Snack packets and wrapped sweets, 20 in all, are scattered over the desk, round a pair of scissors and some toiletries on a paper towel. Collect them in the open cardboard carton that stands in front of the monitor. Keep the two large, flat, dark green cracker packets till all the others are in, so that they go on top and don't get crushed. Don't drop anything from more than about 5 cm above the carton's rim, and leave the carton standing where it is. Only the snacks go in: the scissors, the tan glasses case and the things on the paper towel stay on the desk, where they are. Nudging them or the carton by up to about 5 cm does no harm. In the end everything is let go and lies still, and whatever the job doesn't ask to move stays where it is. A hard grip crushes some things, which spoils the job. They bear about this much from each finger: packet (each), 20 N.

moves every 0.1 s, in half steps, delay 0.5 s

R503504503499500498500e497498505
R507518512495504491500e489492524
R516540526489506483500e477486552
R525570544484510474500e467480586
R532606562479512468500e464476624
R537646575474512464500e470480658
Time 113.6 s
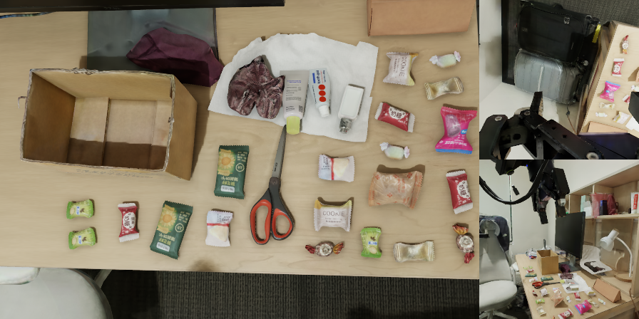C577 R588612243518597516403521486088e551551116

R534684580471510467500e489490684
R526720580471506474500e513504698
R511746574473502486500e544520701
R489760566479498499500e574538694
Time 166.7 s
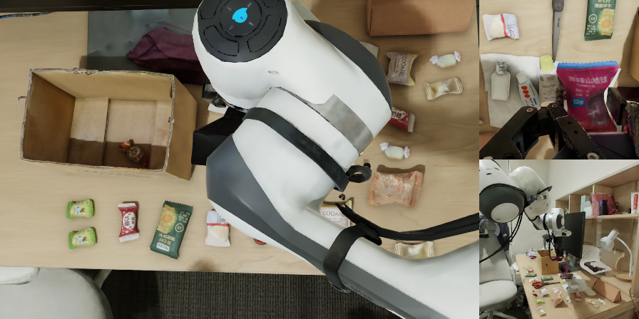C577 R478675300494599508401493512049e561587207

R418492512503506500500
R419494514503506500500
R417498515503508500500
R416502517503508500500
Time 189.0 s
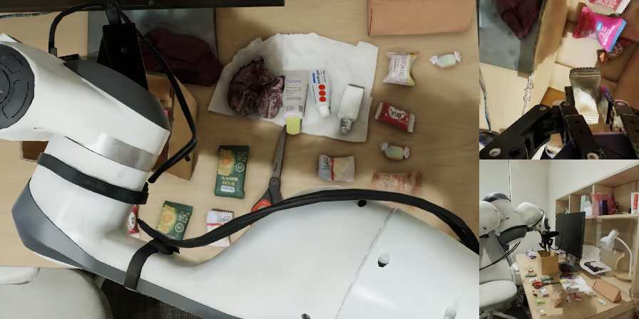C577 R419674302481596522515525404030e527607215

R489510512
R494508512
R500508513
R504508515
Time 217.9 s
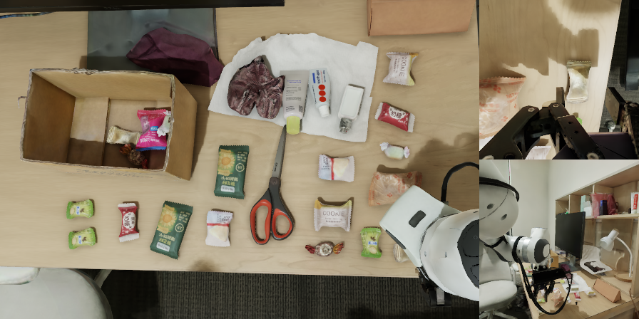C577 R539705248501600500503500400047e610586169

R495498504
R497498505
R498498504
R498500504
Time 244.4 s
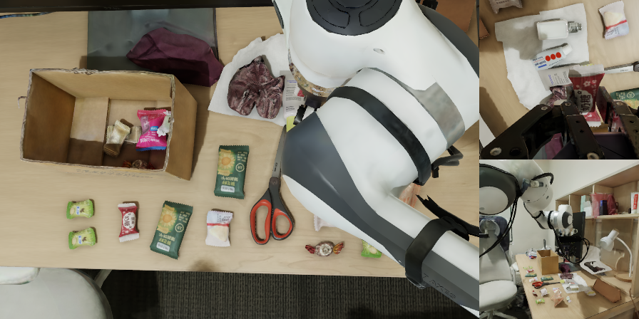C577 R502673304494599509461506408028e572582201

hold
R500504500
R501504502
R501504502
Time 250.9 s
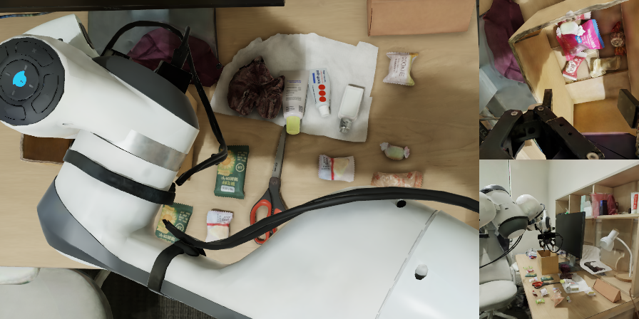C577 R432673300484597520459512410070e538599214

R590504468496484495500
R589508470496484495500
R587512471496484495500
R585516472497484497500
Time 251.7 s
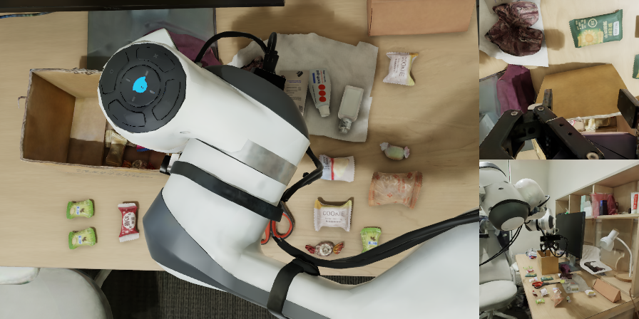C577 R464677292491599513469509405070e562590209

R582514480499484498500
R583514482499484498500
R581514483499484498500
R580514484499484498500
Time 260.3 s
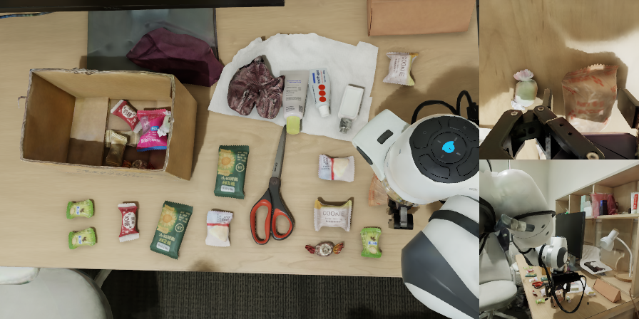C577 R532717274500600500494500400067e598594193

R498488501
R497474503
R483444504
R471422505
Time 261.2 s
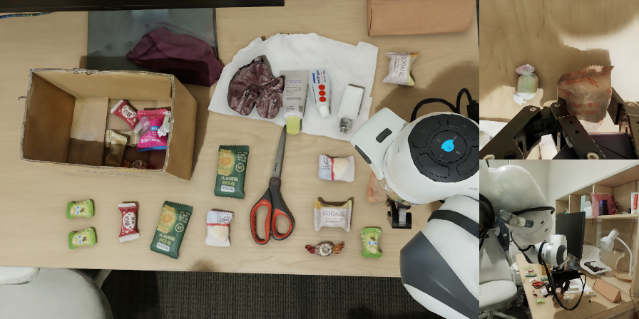C577 R530711275499600500494500400045e597592192

R463456524
R479474522
R491486518
R497494518
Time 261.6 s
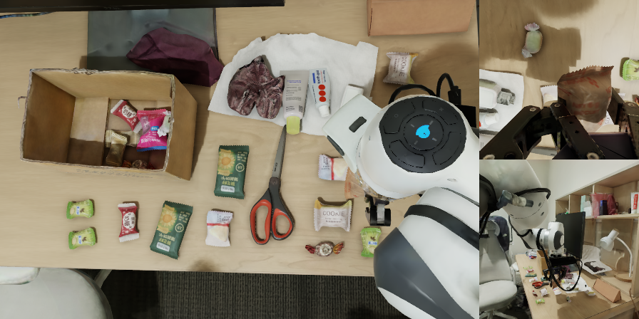C577 R519696275499600501496501400045e594586191

R498496517
R498494517
R498496517
R498496514
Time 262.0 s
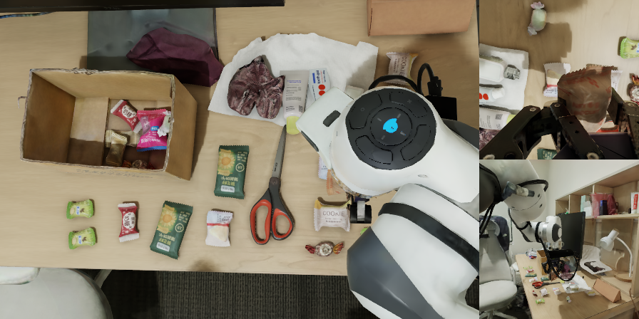C577 R514691276500600502496502400045e591584192

R498500510
R497504505
R498506501
R500506500
hold
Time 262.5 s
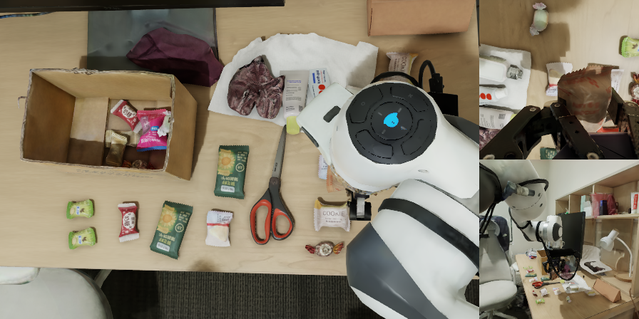C577 R514690277499600502495502400045e590584192

hold
hold
hold
hold
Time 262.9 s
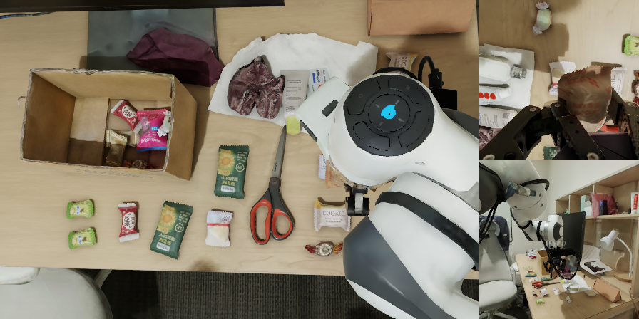C577 R514690278500600501494501400045e589584193

R475492504
R453484509
R427474515
R413466519
R411464520501500502500
R412464522
R417466521
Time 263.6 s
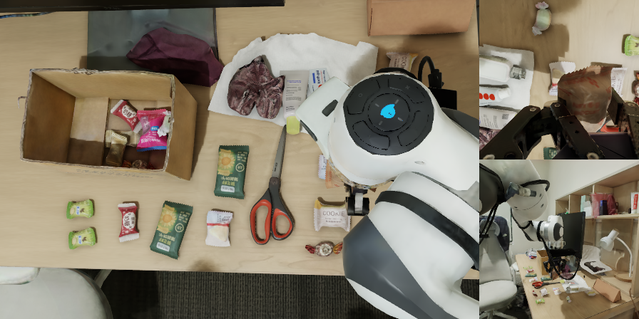C577 R512690278499600501494501400045e588584194

R419468521
R418468522501502502500
R416470524
R421472523
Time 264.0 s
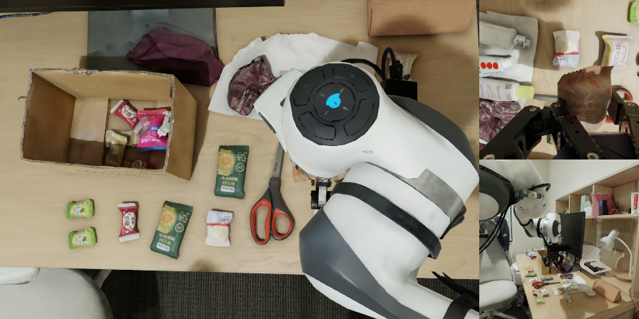C577 R499685281498600502495502400045e581585198

R419472524501502502500
R419472527
R422474527
R420476526500502500500
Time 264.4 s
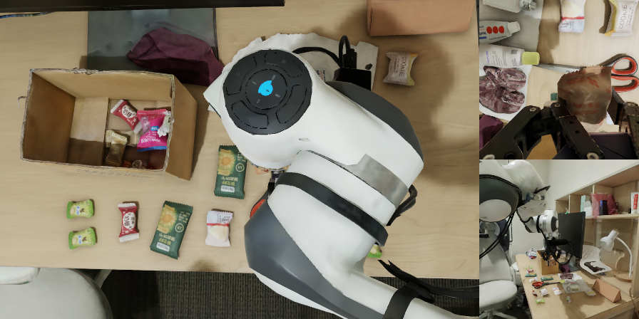C577 R485680283497600503495503400045e574585203

R419478527
R419480527501502502500
R417488528
R416494529
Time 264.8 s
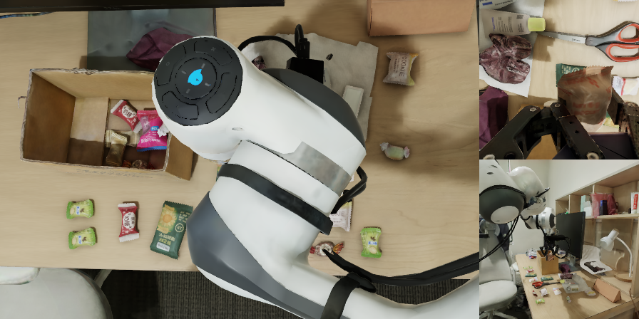C577 R472675286496600505495505400045e565587206

R419500530
R415504532500502500500
R414506533
R420508534
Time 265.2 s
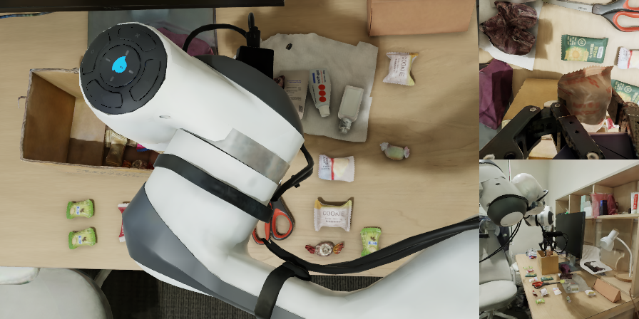C577 R459670289495600506495506400045e554589209

R427518533502502499500
R440526533
R461530531
R480538529502502499500
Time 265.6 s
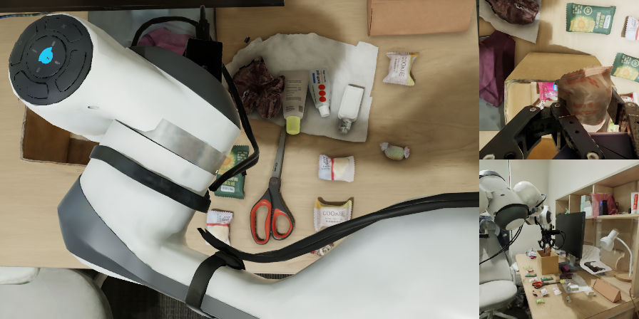C577 R444669291494600507495506400045e542593212

R493542526
R502542524
R505540522
R504534520
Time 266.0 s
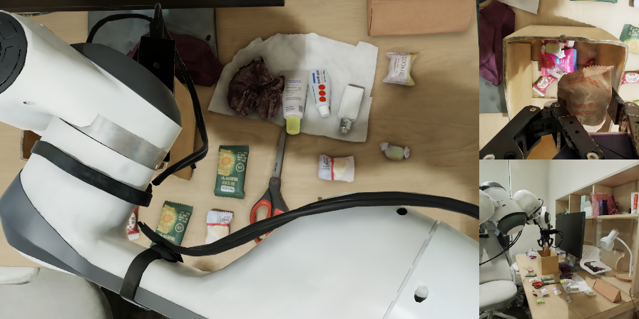C577 R432670293493600507494507400045e531598212

R502532519
R501532517
R499532518
R501532520
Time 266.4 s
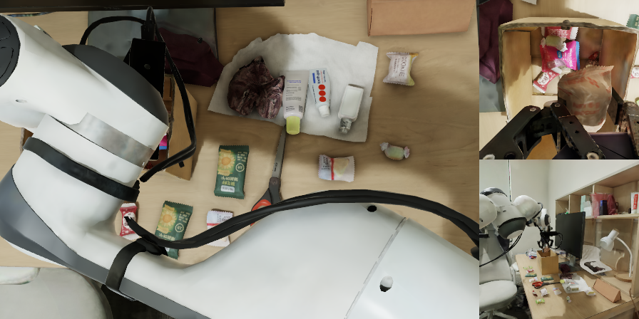C577 R430674294493600506493506400045e527602213

R501526520
R502522519506498501500
R504518520506498501500
R504516520506498501500
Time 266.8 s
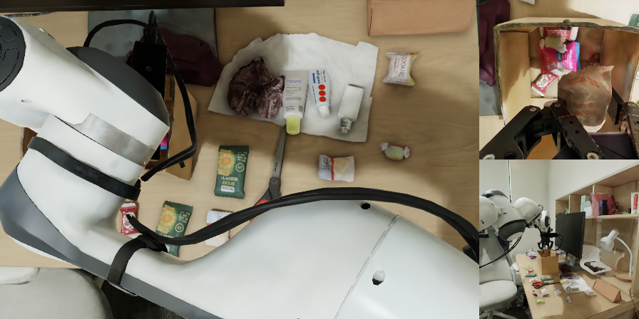C577 R430677294494600506493505400045e526604213

R505514519506498501500
R505514519506498501500
R504514515
R503510510
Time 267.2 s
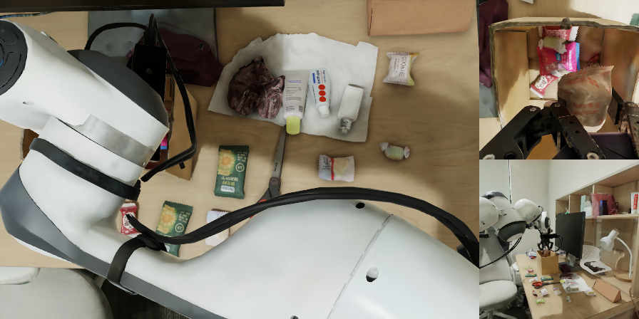C577 R430678294494600505493505400045e526605213

R502506506
hold
hold
R502496499
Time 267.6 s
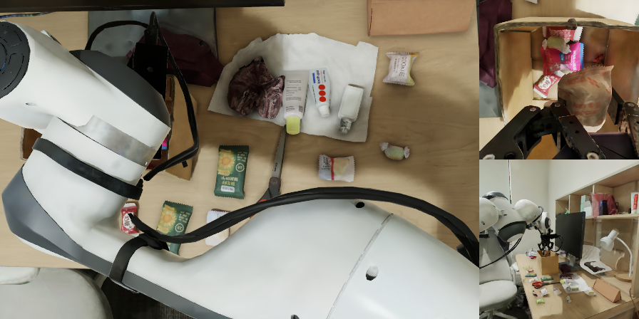C577 R430680296494600508493507400045e526605214

hold
hold
hold
hold
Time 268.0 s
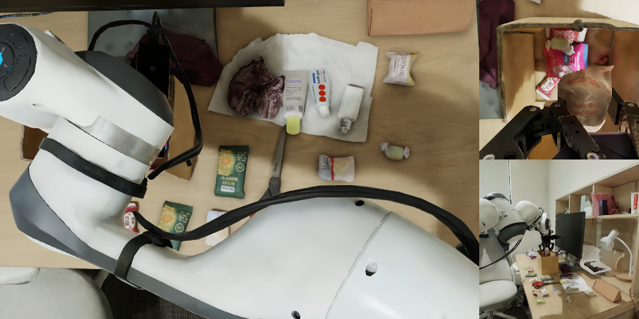C577 R430680297494599508494508401045e526606214

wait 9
R503500497499500498516
R502498499499500498516
R503482497499500498513
R506464498
R525454496499502498500
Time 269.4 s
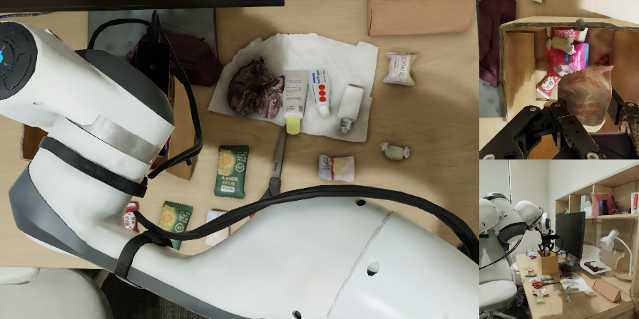C577 R430680297493599508494508400046e526606214

R546450494497504497500
R575464491496506495500
R595480487493508495500
R599494482493508495500
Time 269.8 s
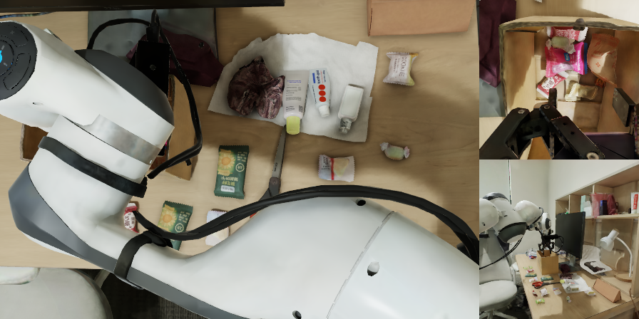C577 R430679297493599508494508400061e527605214

R600502478493508495500
R598506478496508495500
R592506477497510497500
R589512480499510498500
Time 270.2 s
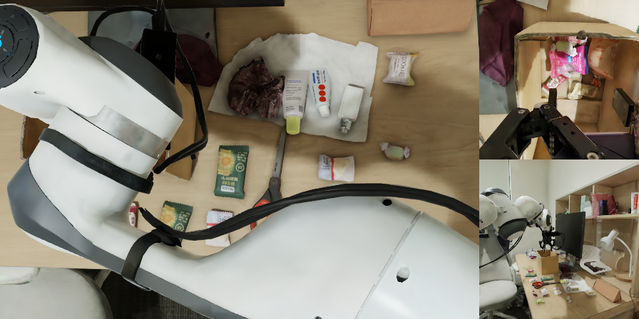C577 R436672298493599508493508401061e532601214

R586520482499512498500
R581524483499512498500
R580526484500512500500
R578526486500512500500
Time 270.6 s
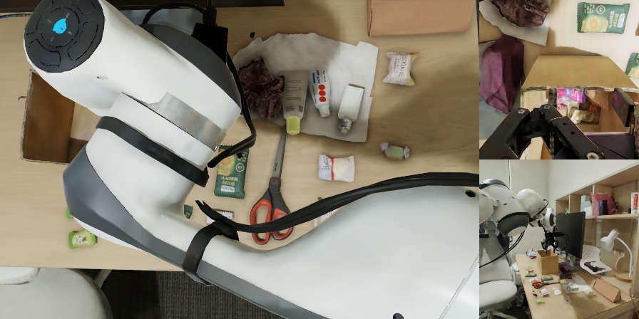C577 R452674297495600505491505400061e545597213

R578524488500512500500
R579522490502512499483
R581522492503512500483
R577520494503512500486
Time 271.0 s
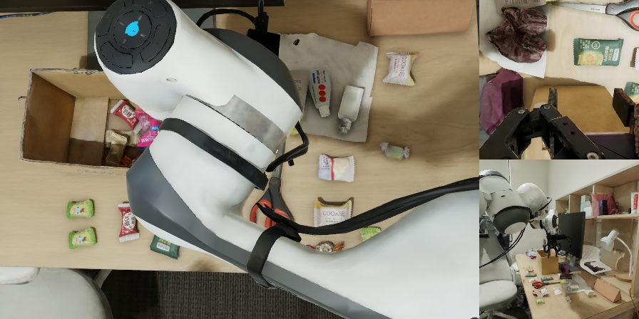C577 R466678295497600503489503401061e556594212

R579520496504512499500
R580520497504510499500
R577520500506510498500
R579522503505508496500
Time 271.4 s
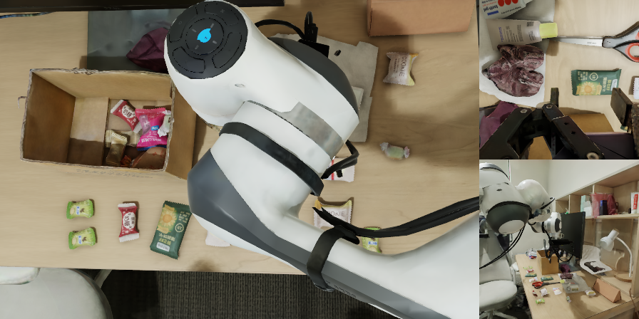C577 R480684293497600501485500401048e565593210

R582522503505508496500
R580522507506508495500
R582524509507506497500
R584524509507506497500
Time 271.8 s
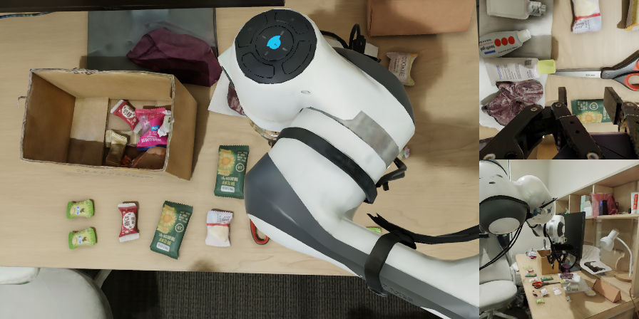C577 R493690291497600499481498402044e574592207

R584524509506504495500
R586522511506504495500
R580520513507502497500
R570516513507502497500
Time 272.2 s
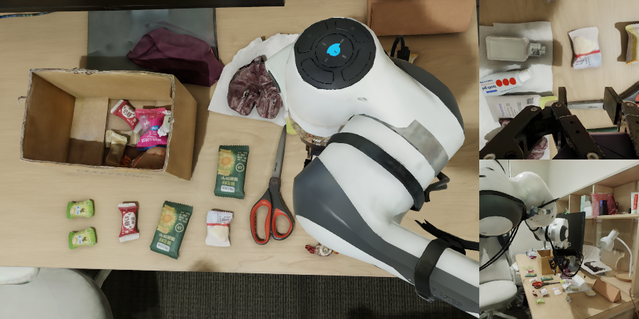C577 R505695289498600497476497403044e581593204

R553510514507500497500
R543506515507500497500
R534502516507498497500
R528502519507498497500
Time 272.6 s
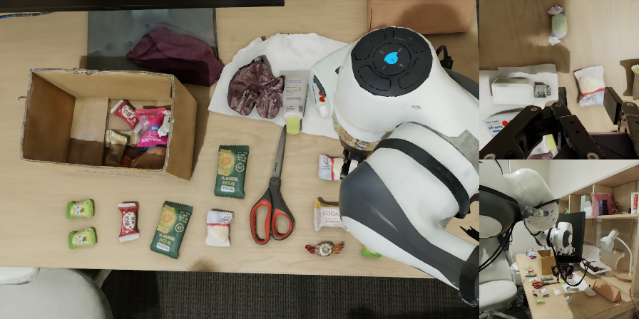C577 R519700288499600497473496404044e587593201

R525500518509498498500
R521498519509498498500
R521498519509498498500
R519498521509498498500
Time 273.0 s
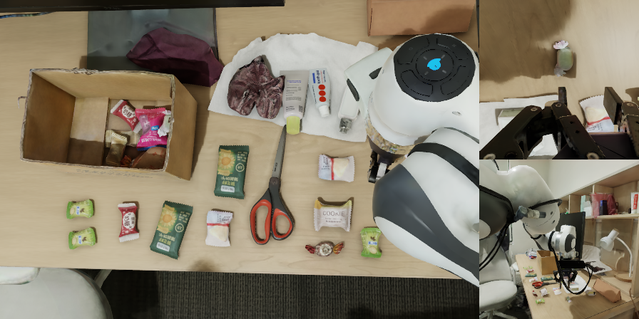C577 R527704287499600496472496404044e591593198

R519498521507498497500
R516496520506496498500
R509494521507496499500
R504492520507498499500
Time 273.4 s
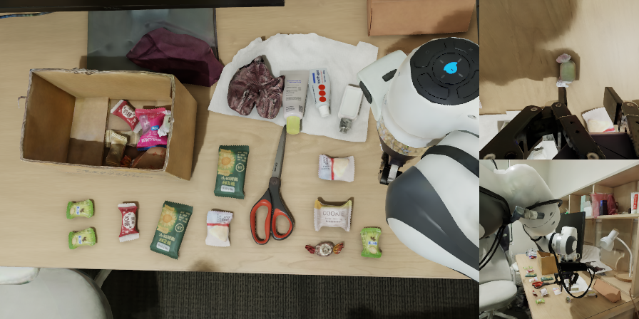C577 R531705287499600496472496404044e592593197

R501492520507498499500
R499492521507498499500
R499490521507498499500
R499492518506498498500
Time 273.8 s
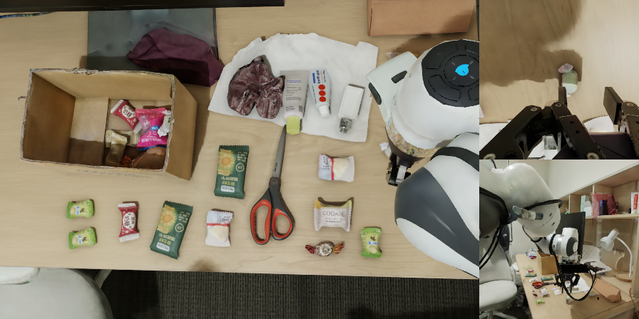C577 R533706287499600496472496404044e593593196

R501494514
R503494510
R501496507
R501498504
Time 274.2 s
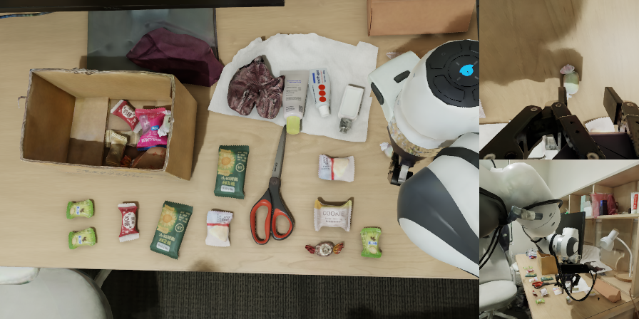C577 R533706288498600498473497404044e593593196

R498500504
hold
hold
hold
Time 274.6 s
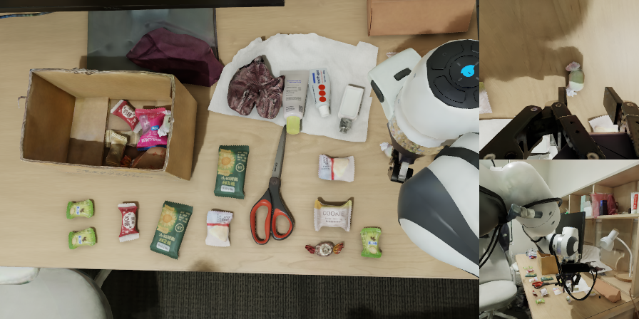C577 R533705289499600499473499404044e593593196

hold
hold
hold
hold
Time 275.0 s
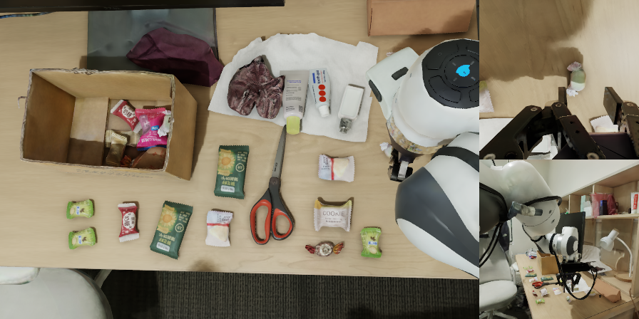C577 R533705290500600500474500404044e592592196

R497522503501500502500
R497538505501498502500
R495542507
R492544506
R491540508
R491538508
R491534508
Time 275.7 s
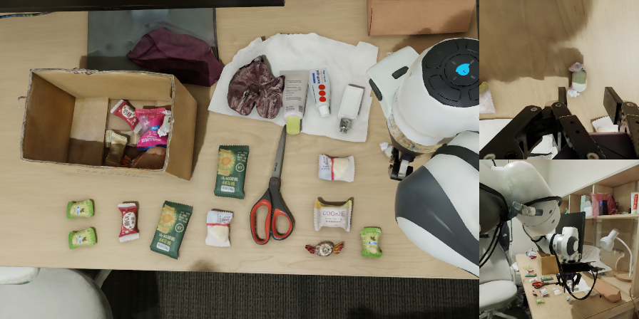C577 R534706290501600500474500404044e592593197

R489532506503498503500
R489524506
R488522504
R490522503
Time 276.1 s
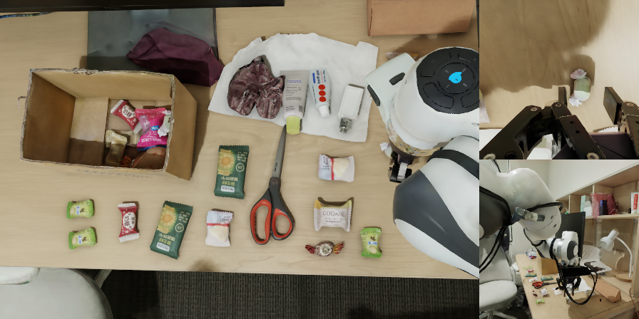C577 R534712290501600500475500403044e591595199

R490520500498502504500
R492520496
R490516498
R492514499
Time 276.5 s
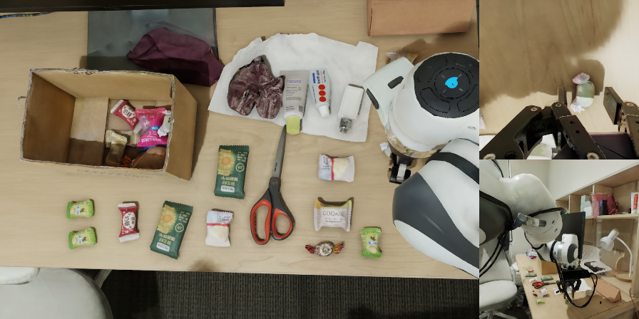C577 R534714290502600500476501403044e591596199

R490510500
R490510500
R490510500
R490510500
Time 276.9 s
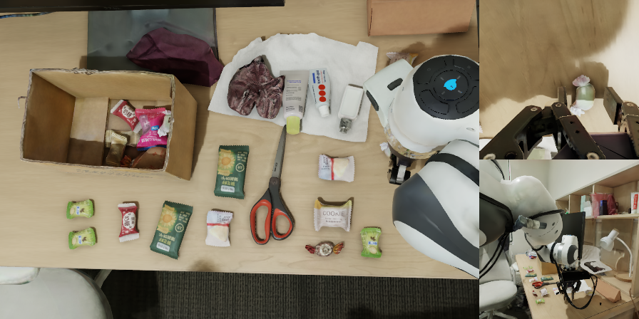C577 R535715290502600500476500403044e591597200

R490508500
R491506502
R494502502
R494498502
R497496503
R497496500
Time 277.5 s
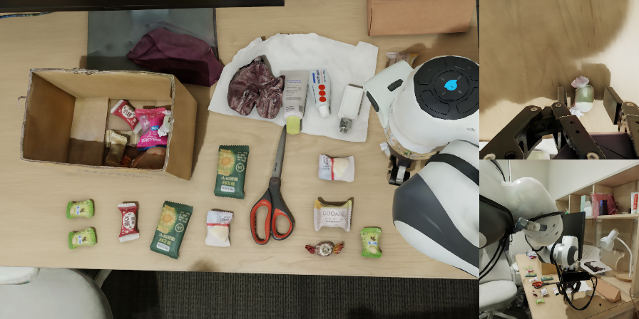C577 R534717289501600499475499403044e592598200

hold
hold
hold
R503500497
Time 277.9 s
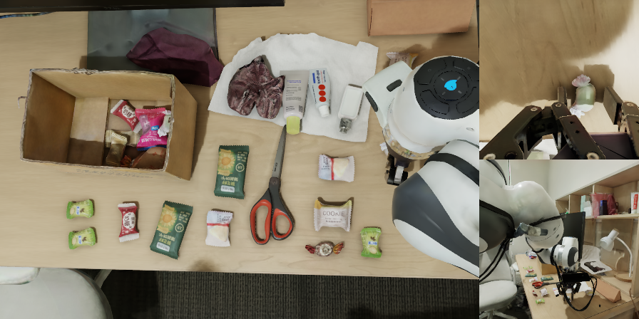C577 R533717290500600499475499403044e592599200

R503500497
R503500497
R503500497
R503500497
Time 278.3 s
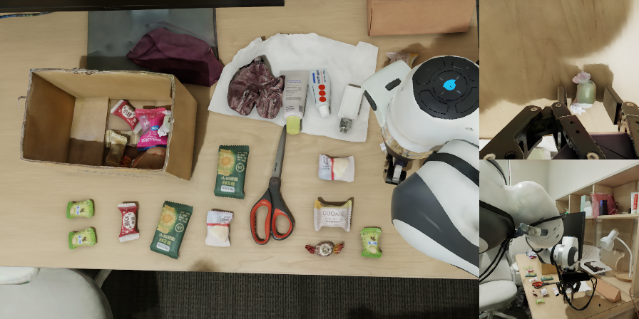C577 R533717290500600500475500403044e592599200

R503500497
R503500497
R503500497
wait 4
R500500497500498500477
R500500497500498500477
R500500497500498500480
R500500497500500500490
hold
hold
R499488498
R497476497
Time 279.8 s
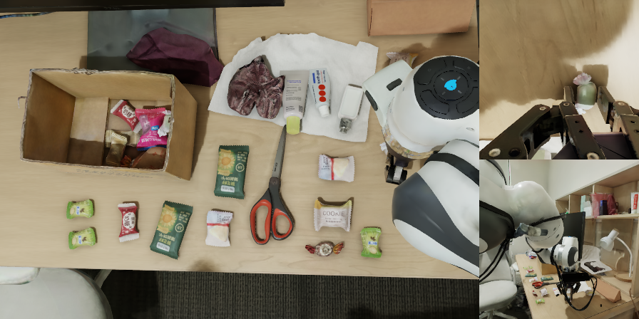C577 R533717290500600500475500403022e592599200

R487454500
R479434499
R459412497
R442398495499500498500
R429388495500500497500
R425386496502502499500
